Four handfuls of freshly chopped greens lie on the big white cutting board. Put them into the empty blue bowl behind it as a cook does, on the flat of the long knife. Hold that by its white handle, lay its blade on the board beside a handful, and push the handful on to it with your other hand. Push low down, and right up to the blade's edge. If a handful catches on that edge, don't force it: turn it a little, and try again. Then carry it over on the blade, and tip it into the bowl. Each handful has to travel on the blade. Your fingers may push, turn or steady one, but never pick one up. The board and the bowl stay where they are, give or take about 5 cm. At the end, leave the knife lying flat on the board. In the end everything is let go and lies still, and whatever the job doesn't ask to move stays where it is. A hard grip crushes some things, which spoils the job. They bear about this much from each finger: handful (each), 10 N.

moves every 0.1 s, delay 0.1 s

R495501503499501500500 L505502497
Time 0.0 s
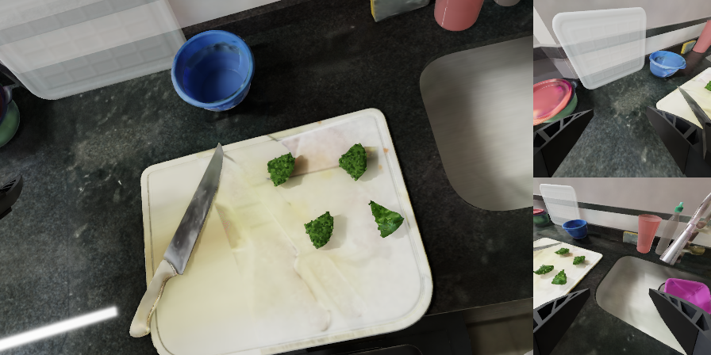C569 R590669306454556569583498556089e608640185 L356670318525558578595501468090e390661214

R489502506498501500500 L509504493499500500500
R472503514496502499500 L521511484497501501500e504505475
R462504521494504499500 L531516477495501502500e508507465
R447505526492503499486 L540524468493502502490
R442506530491504498486 L546527465493502502490
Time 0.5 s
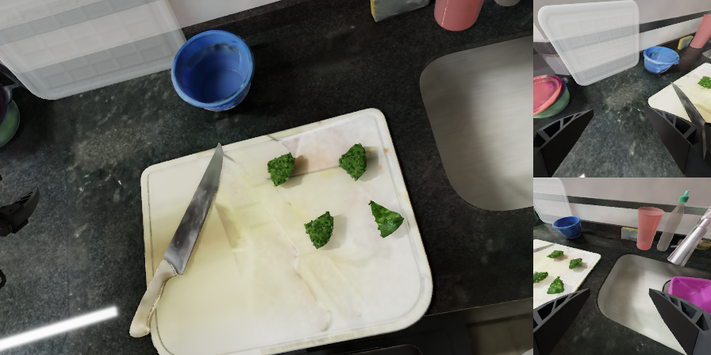C569 R580671313461562568587502549087e613642194 L366673312525561575595501468088e393664205

R437506529491503498476e534489575 L548528463493501502489
R436507528490503498483e531468587 L548526462493502502494e522506453
R434512522488505497490e523459599 L548525462493502501483e522499452
R429514519486506496500e509457612 L548528461492501502486
R426516511484507495500e492456618 L548527462493501502492
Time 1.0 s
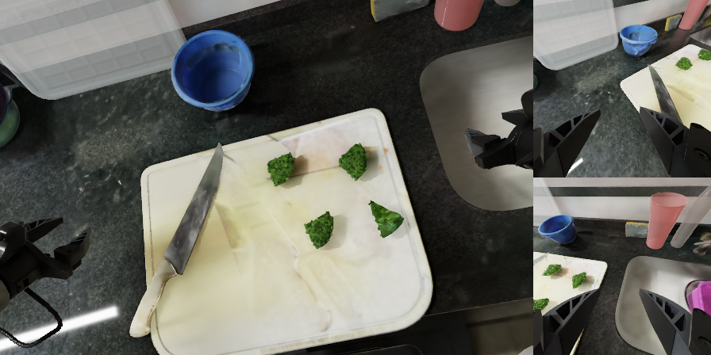C569 R554673327468572562592508539060e624636228 L389685295524570567594501465066e404669185

R426515506485506495500e474459614 L548524463493502502500e530496459
R428512498487505496500 L542525467494501501500e528492462
R435510496488506496500 L538527469495501501500
R436510492488506497500 L528528477497500500500
R435510491488507497500 L520528484
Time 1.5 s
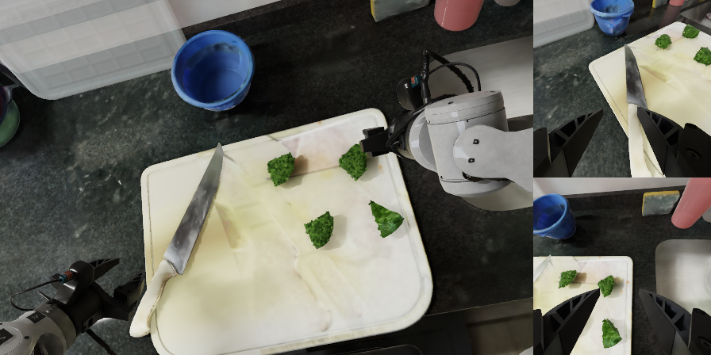C569 R520680327481587545597510522060e608618276 L410697279523576561593501463062e418669168

R435510490487507497500 L513525489
R434510490487507497500 L511520492
R436510490488507498500 L507513495
R437510490489507498500 L505508496
R448508492490507498500 L502504498
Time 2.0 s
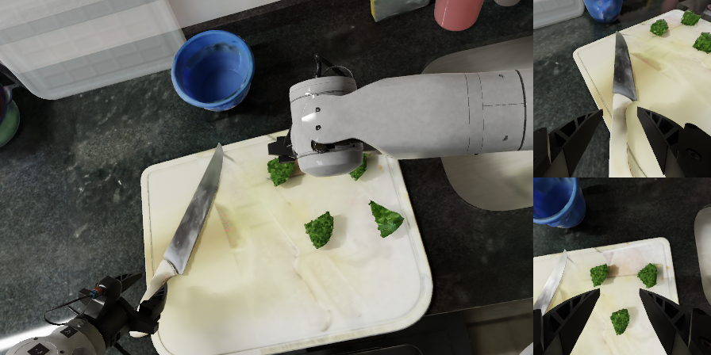C569 R489685322490596526599509505060e575613298 L415706275523577560593501464062e427670163

R457506493492505499500 L501502499e497496498
R471504495494504500500 Le496495498
R481503496496502500500
R491501499
R496501499
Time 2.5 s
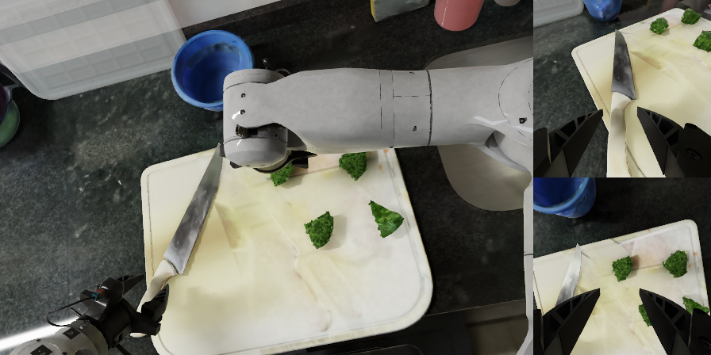C569 R473687320493598516600507497060e556619303 L416707275523577560593500464062e427668162

hold
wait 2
L501503501
L501505501
L501505501
L500506501
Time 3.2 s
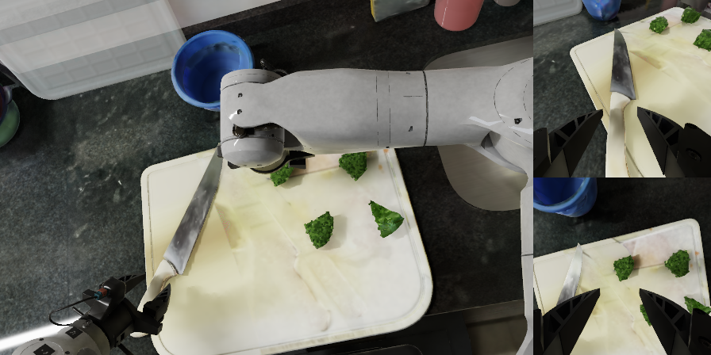C569 R473687320493599516600507497060e556619303 L416708275523577560593501463062e427668162

L501506501
L501506501
L501506501
L500506502
L500505501
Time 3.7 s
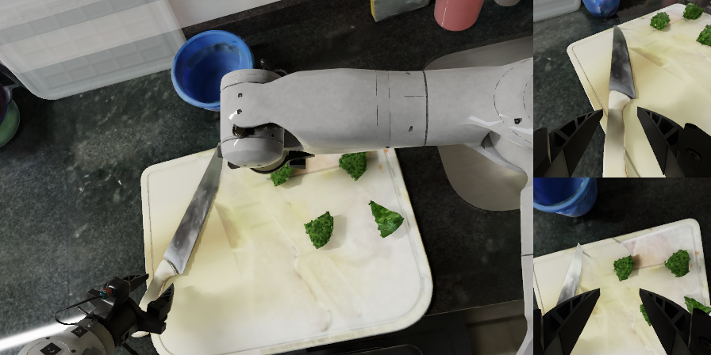C569 R473688320493599516600507497060e556619303 L416711276523577560593501463062e428669162

L500505501
L500506501
L500506500
L500506500
L499506500
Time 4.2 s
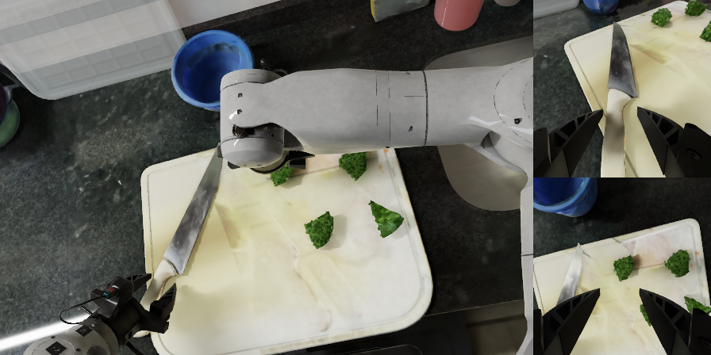C569 R473688320493599516600507497060e556619303 L417714276523577560593501463062e428669162

L499506500e497498500
L500506500
L501506499
L500506499
L499506500
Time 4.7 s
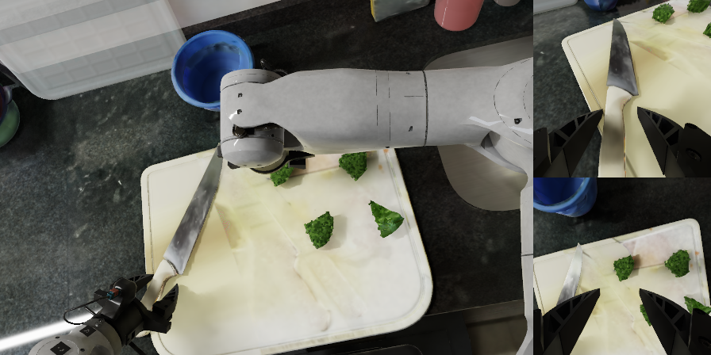C569 R473688320493599516600507497060e556619303 L417716276523576560593501463062e428669162

L500500500
L500500500500500500500
L500499500
hold
hold
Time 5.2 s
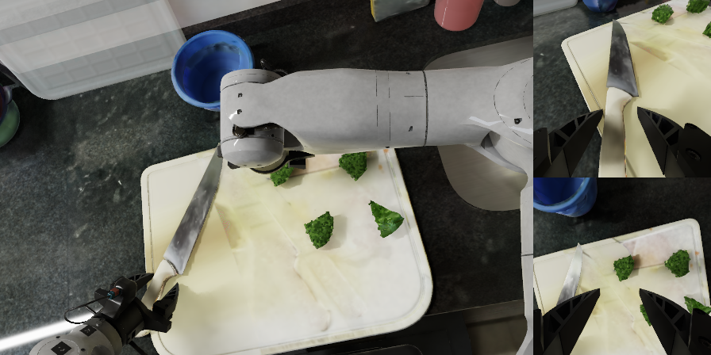C569 R473688320493599516600507497060e556619303 L417716276523576561593501463062e428669162

hold
L500499500500500500486
L500498500500500500486
L500498500500500500460
Re500505501 L500499500500500500460
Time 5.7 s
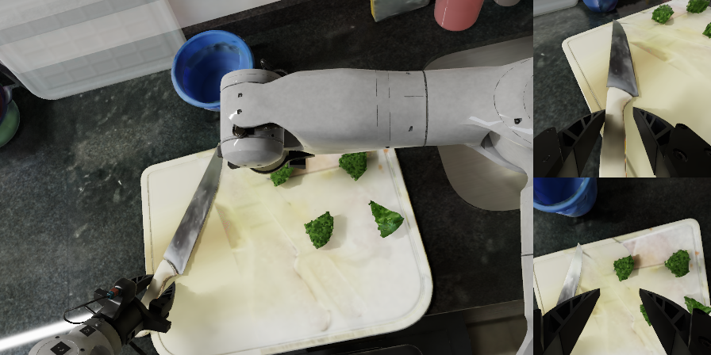C569 R473688320493599516600507497060e556619303 L417716276523576560593501463044e428669162

Re500505501 L500499500500500500462
L500499500500500500462
L500499500500500500462
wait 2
L501495502501502500490
L501491503501503501490
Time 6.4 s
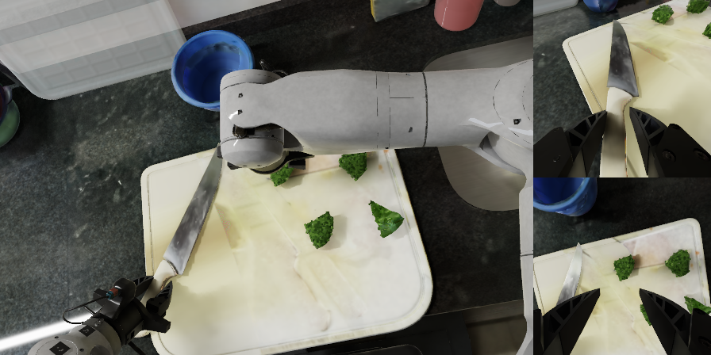C569 R473688319493599516600507498060e556621303 L417715276524576560593501462038e427669163

L500480505502507503490
L500471508502510504490
Re500508501 L500467516503514505490
Re500509501 L501467522504516506490
L502479535505517506490
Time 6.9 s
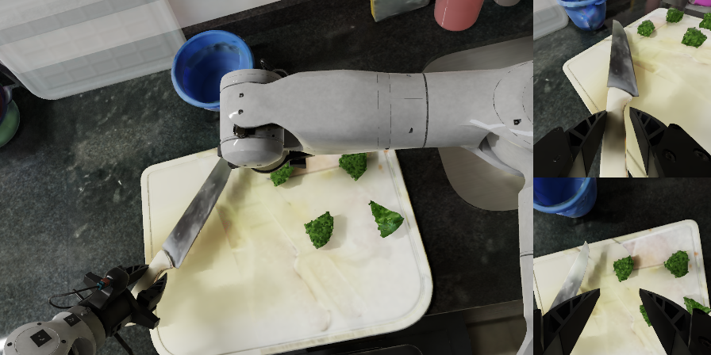C569 R473687320493599516600507497060e556622303 L418704280530576558585506447038e417666168

L503490545505518506490
R501507500 L505496550504518506490
R501515500 L504496552504518507490
R501529499 L504500549504515506490
R501536499 L502503547503512505490
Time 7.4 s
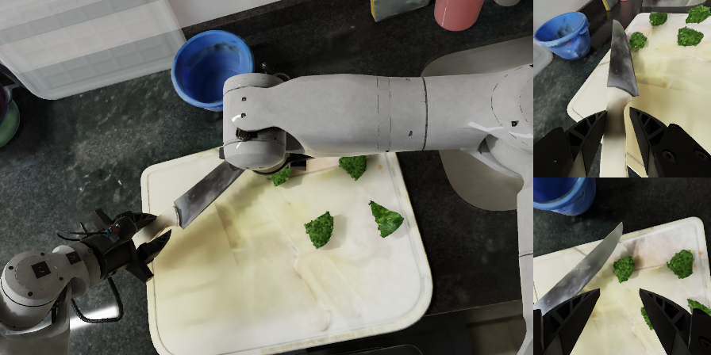C569 R473691320493598516600508497060e556624303 L421701302540575552563518425039e396662188

R502530498 L501505534502506503490
R501520498 L498503524
R500509499 L500502512
R500504499 L499499506
L498498502
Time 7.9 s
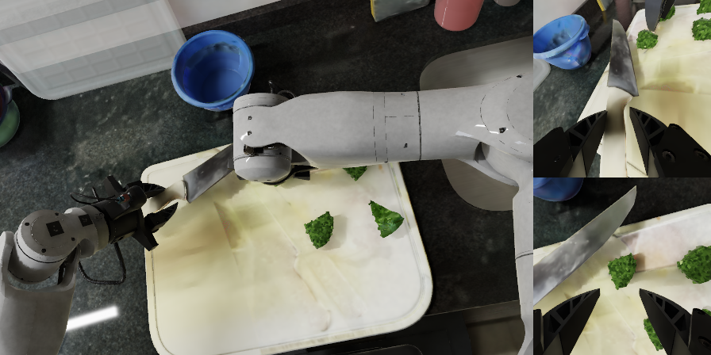C569 R473702320493599516600507497060e556629303 L422703314542576550557521420039e390658202

L498500501
hold
hold
hold
hold
hold
